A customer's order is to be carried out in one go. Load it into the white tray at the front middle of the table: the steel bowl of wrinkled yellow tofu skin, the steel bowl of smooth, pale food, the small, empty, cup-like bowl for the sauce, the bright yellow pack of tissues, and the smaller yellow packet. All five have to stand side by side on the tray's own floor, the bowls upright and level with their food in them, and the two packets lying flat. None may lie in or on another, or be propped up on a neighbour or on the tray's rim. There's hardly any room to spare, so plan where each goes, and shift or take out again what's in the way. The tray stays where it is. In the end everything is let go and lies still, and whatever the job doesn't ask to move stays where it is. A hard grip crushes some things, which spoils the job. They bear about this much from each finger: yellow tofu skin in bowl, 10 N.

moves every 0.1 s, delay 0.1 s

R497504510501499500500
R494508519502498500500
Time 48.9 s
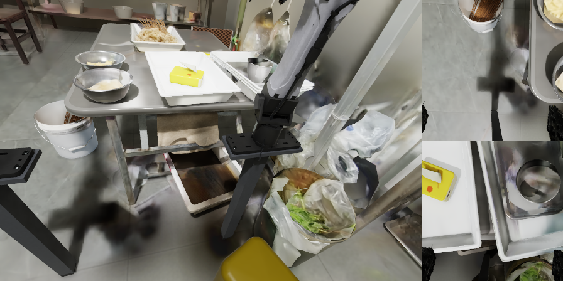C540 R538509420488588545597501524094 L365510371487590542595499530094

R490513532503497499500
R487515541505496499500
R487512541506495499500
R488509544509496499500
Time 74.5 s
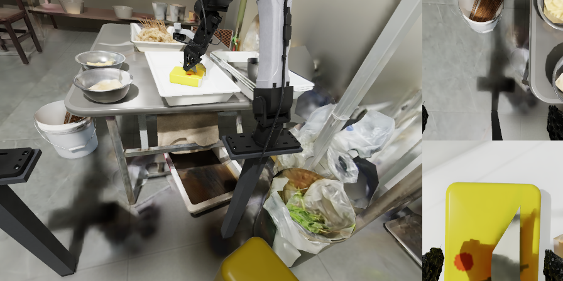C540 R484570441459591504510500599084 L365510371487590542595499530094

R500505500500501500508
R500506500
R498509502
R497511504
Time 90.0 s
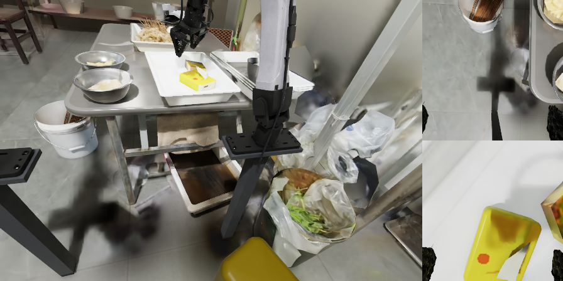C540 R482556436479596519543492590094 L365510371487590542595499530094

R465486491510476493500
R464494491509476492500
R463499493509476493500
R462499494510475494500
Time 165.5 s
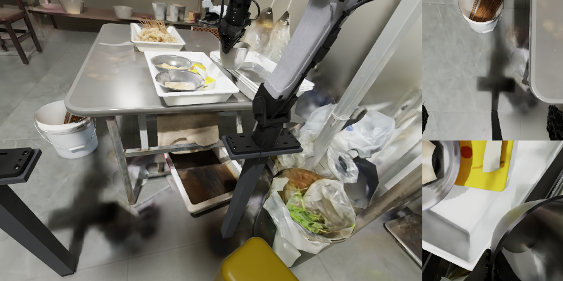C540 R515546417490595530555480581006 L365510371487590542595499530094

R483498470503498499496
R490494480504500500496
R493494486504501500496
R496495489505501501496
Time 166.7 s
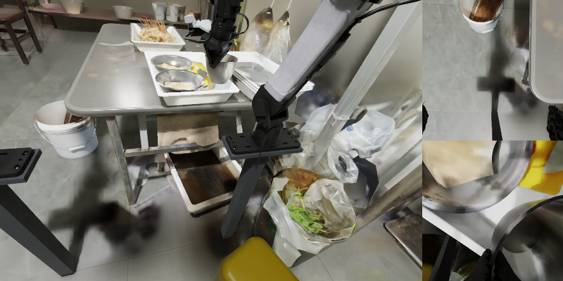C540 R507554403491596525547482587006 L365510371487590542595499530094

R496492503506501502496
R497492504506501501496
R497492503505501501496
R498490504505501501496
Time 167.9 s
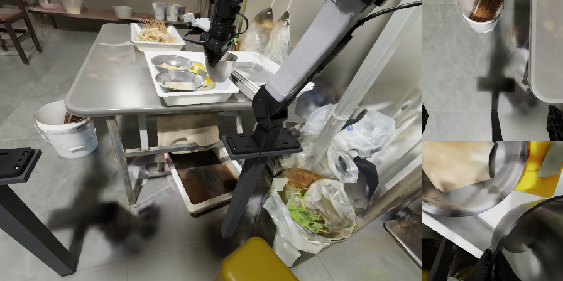C540 R506553403490595529547479585006 L365510371487590542595499530094

R499498501
R499498501
R499498501
R499498501
R499498501
R499498501
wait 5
R501515500
R502527500500500501496
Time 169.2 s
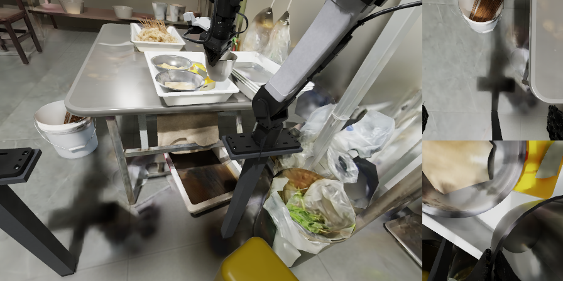C540 R506553404490595530547478585006 L365510371487590542595499530094

R503533499
R504537496
R501532498
R500529499
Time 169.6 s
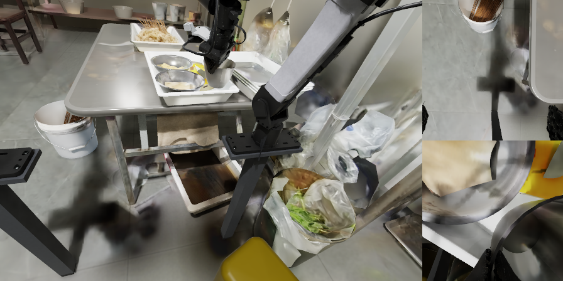C540 R506559404489594531548478585006 L365510371487590542595499530094

R502525498
R502525497
R503525496496499499496
R504526495496499499496
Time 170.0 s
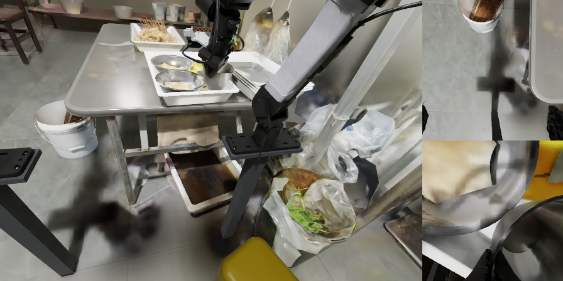C540 R505563405487593533548477584006 L365510371487590542595499530094

R504525494495499498496
R504525493495499498496
R504525493495499498496
R504525492495499498496
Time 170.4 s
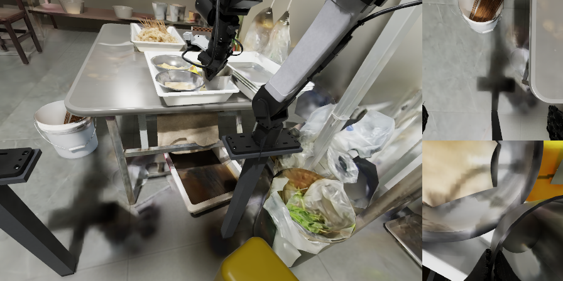C540 R505565405486593534548476584006 L365510371487590542595499530094

R504524492494499497496
R504521492494499497496
R504519492495499498496
R504518492495499498496
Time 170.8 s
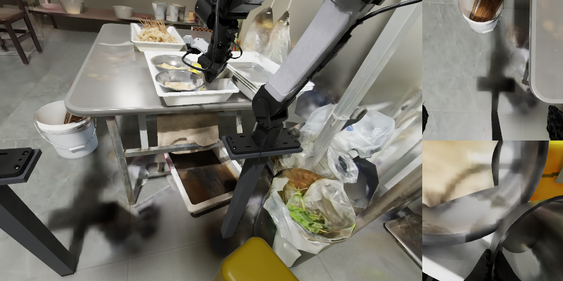C540 R505567405487593534548476584006 L365510371487590542595499530094

R504518492495499498496
R504517492495499498496
R504515493495499498496
R502509494496499499496
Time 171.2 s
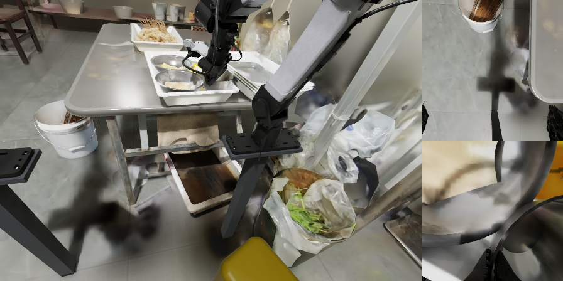C540 R506570405488594533548477584006 L365510371487590542595499530094

R501505497
R501504497
R501504497
R501503496
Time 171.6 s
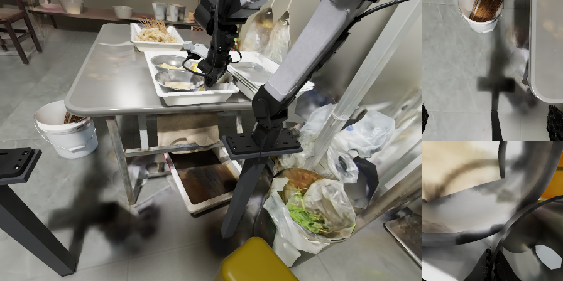C540 R506571404488594532548477585006 L365510371487590542595499530094

R502503497
R502502497
R502502497
R502502497
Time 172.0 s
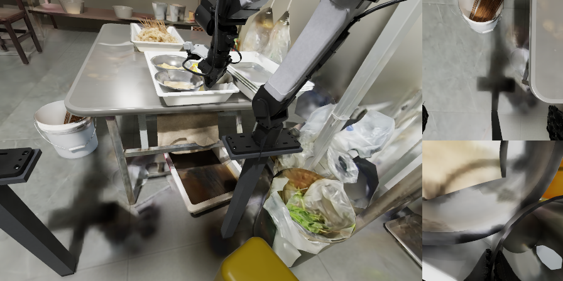C540 R506571404488594531548478585006 L365510371487590542595499530094

R502502497
R502502497
R502502497
R502502497
R502501498
R502502497
R502502498
R502501498
R502501498
R502501498499500499533
R502501498499500499533
R501500499500500500522
R499498501
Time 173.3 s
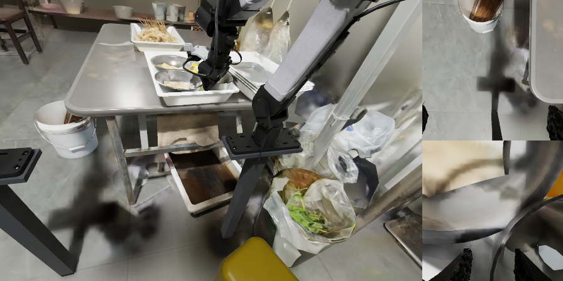C540 R506572404488595530547479586036 L365510371487590542595499530094

R500498501
R500498501
R499498501
R499498501
hold
hold
R500498501
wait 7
R496487503502500502500
R492474506504500503500
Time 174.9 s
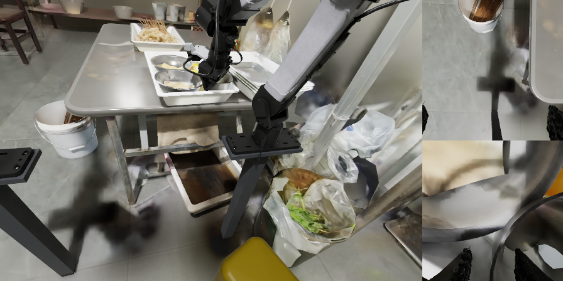C540 R506571403488595530547479585037 L365510371487590542595499530094

R490459503505501504500
R488448500504501504500
R495438499503507505500
R503435497500513505500
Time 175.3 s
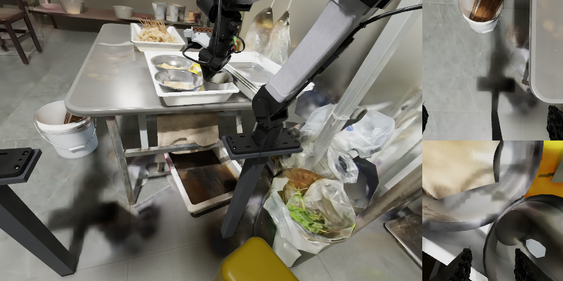C540 R505561404484593533548478585037 L365510371487590542595499530094

R517438503498517506500
R529442510498520506500
R539452515497520505500
R539458517497518506500
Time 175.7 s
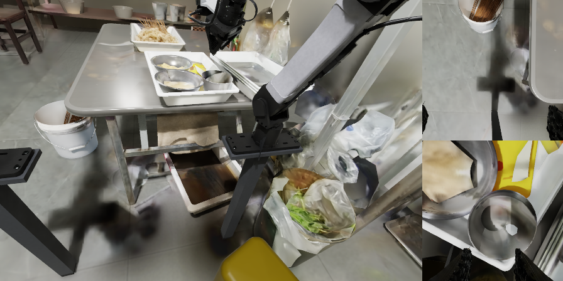C540 R510541407484592537562481576037 L365510371487590542595499530094

R529470513497512505500
R517481509498506504500
R507489506498501502500
R503492507
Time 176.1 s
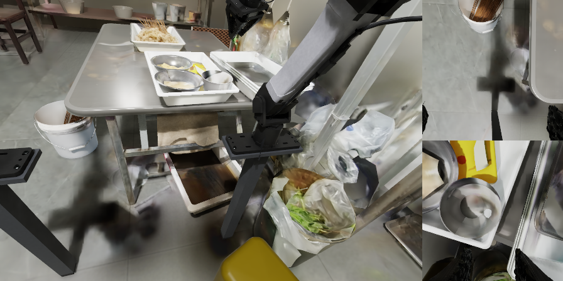C540 R521532411486592538575485564037 L365510371487590542595499530094

R502491509500500502500
R501494509500500501500
R501498508499500501500
R502500508498500501500
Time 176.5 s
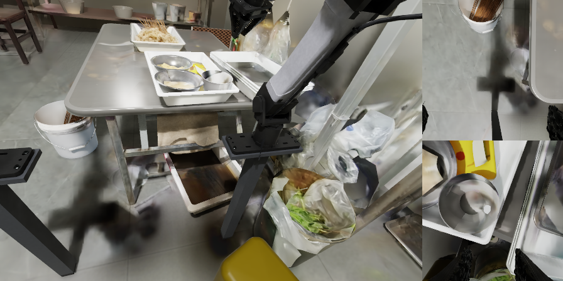C540 R523532411486592536576487564037 L365510371487590542595499530094

R502501508498501501500
R500499507
R497498507
R496497507
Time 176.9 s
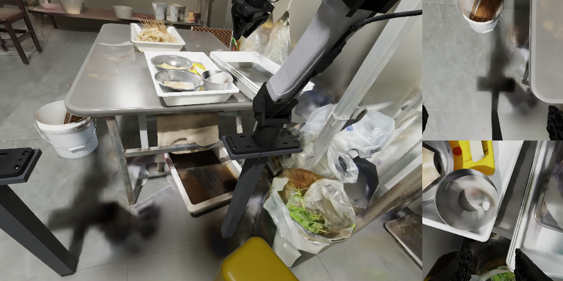C540 R524533411486593533577489563037 L365510371487590542595499530094

R497497507
R497497507
R497497507
R497496507
R498496506
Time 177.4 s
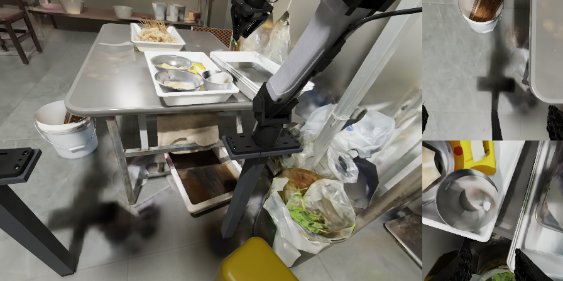C540 R524533411486594532577490563037 L365510371487590542595499530094

R498497504
R499498502
R499499502
R499499502
R499500502
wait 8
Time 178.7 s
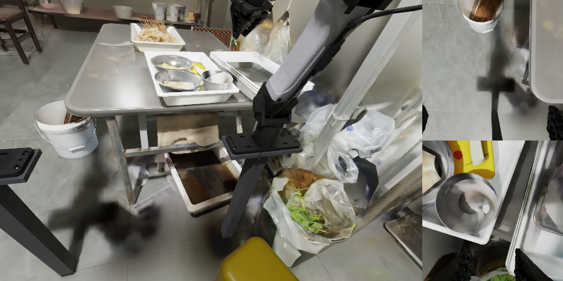C540 R523532412485593533577489563037 L365510371487590542595499530094

hold
hold
hold
hold
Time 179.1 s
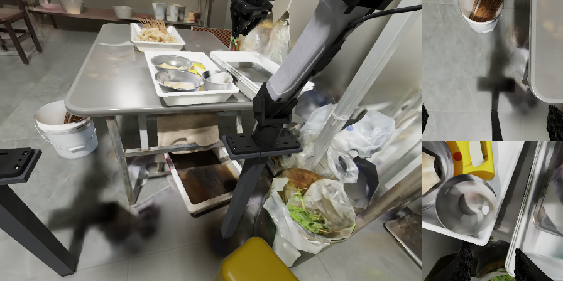C540 R523532413485593534577489563037 L365510371487590542595499530094

hold
hold
hold
hold
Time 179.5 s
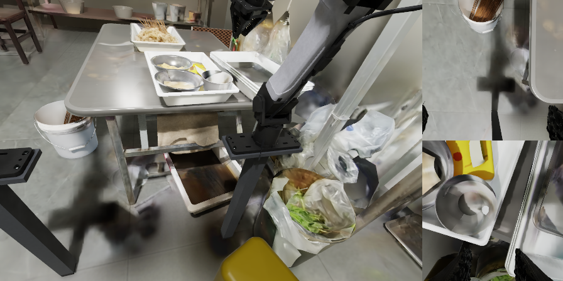C540 R523532413485593534577489563037 L365510371487590542595499530094

hold
hold
hold
hold
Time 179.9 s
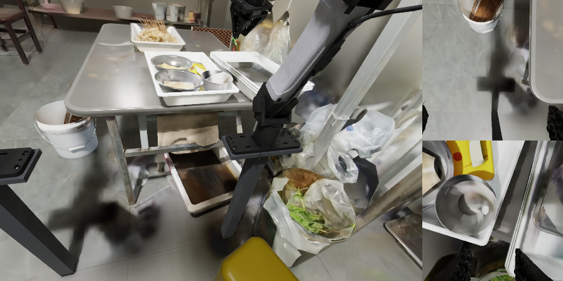C540 R523532413485593534577489563037 L365510371487590542595499530094

hold
hold
hold
hold
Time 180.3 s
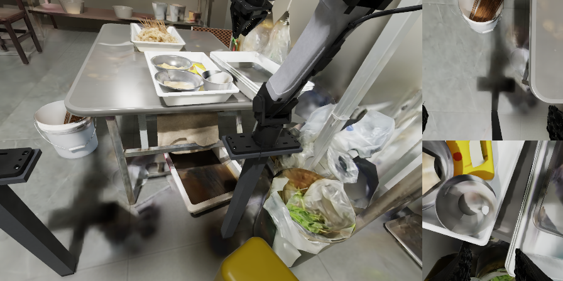C540 R523532413485593534577489563037 L365510371487590542595499530094

done
